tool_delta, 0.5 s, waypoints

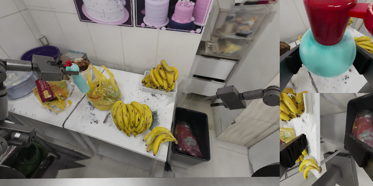R 446 676 523, -60 72 35, 71 68 -18, 65. L -360 458 577, 66 53 54, 62 2 -78, 59. Base. Camera 807, 0 75 66, 100 0 0

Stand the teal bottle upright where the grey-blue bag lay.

R500500500500500500499 L342451436501496497488 B500500500
